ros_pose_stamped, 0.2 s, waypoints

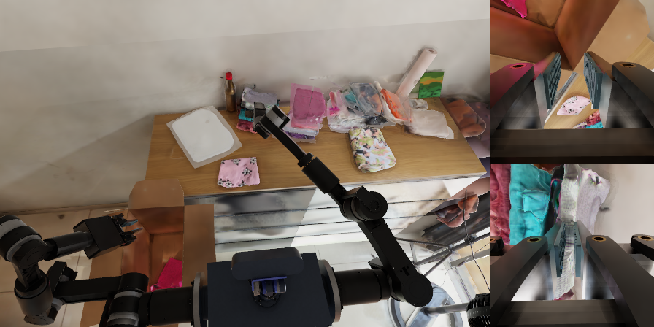R 768 -65 455, 83 -5 -55, 54 -14 83, 8. L 238 395 510, 44 -21 -87, 83 47 31, 23. Camera -86 49 1345, 54 -3 -84, -9 -100 -2
right_pose: {position: {x: 0.7677, y: -0.0645, z: 0.4554}, orientation: {x: 0.671, y: 0.569, z: 0.343, w: 0.329}}
right_gripper: {position: 0.0082}
left_pose: {position: {x: 0.2385, y: 0.3952, z: 0.5102}, orientation: {x: 0.513, y: 0.820, z: 0.029, w: 0.253}}
left_gripper: {position: 0.0230}

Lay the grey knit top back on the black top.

right_pose: {position: {x: 0.7677, y: -0.0645, z: 0.4538}, orientation: {x: 0.672, y: 0.570, z: 0.339, w: 0.329}}
right_gripper: {position: 0.0000}
left_gripper: {position: 0.0254}
